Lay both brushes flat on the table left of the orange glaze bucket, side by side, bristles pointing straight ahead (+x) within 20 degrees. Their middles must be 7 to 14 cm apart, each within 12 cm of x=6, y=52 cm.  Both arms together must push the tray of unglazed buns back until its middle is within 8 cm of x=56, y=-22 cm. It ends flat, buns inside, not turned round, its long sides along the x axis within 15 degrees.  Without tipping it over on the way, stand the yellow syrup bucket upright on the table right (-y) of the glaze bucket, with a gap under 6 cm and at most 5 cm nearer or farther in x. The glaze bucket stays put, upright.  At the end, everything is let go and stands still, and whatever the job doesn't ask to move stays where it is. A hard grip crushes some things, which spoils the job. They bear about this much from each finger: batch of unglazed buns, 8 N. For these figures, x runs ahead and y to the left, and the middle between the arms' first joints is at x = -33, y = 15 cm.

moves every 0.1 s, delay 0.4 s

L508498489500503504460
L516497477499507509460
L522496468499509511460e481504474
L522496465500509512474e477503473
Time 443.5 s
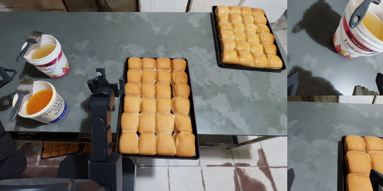C563 R463642340502536593600498499099e473666230 L347642342500563578588463530099e353666247

L515494473501508512490
L518495472500508509500
L518496473500507510500
L518498473500507509500
L511499483500505505500e489500488
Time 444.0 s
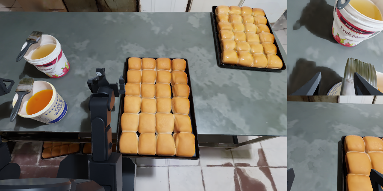C563 R463642340502536593600498499099e473666230 L355640329499564577596480518039e349667239

L509498487500504504500e489499492
L507499487500504506500
L509500485500504504500
L508502486500504504500
L506500489500503504500
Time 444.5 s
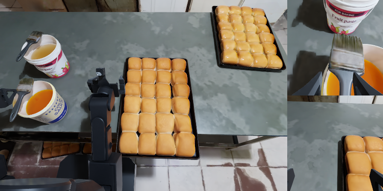C563 R463642340502536593600498499099e473666230 L361640321498564577599491510039e347668233

L505500490500502503500
L505499492501502503500
L505501491500503503500
L505501491500503503500
L503499493
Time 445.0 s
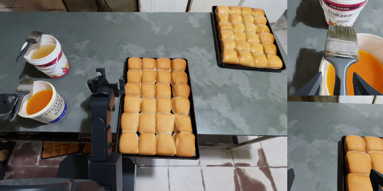C563 R463642340502536593600498499099e473666230 L364640316498564577600496506039e346668229

L502500495
L500499497
L500500497
L500500497
L500500497
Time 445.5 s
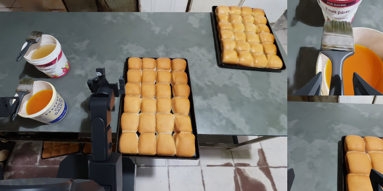C563 R463642340502536593600498499099e473666230 L366641314498564577600499503039e345668227

hold
hold
hold
hold
hold
L502507505500501500500
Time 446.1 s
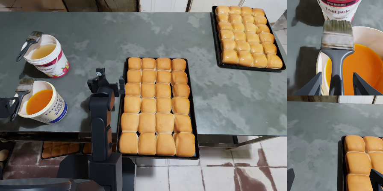C563 R463642340502536593600498499099e473666230 L365640313498563577600500503039e345667226

L503513509500502500500
L504519509497503500500
L502520508496502500500
L501517506
L500515504
L500515502498501500500
L500514503
L499514503
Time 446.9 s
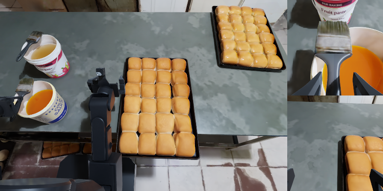C563 R463642340502536593600498499099e473666230 L367645316501563578600500499039e343667225

L501514503497501500500
L500511502
L499508502
L499506501
L499505501
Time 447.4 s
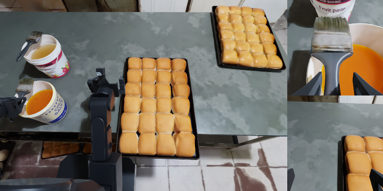C563 R463642340502536593600498499099e473666230 L368648317502563578600500497039e341667224

L499505501
L500505501
L499504501
L499502501
hold
hold
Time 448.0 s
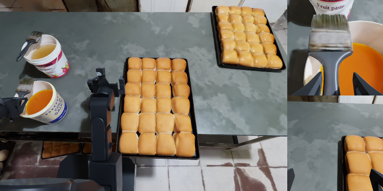C563 R463642340502536593600498499099e473666230 L368649317502564577600500497039e341667223

hold
L498500501500500499460
L495500501500500499460
L494499500501499501475
L495499500501499501479
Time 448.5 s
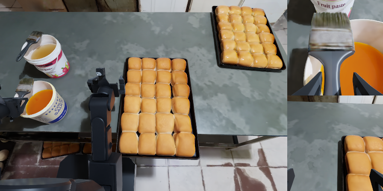C563 R463642340502536593600498499099e473666230 L367650318503564577600500497032e341667223

L494482501500500501479
L491465503500500501479
L479466512503500500490
L469474518507501500490
L458489516503499503490
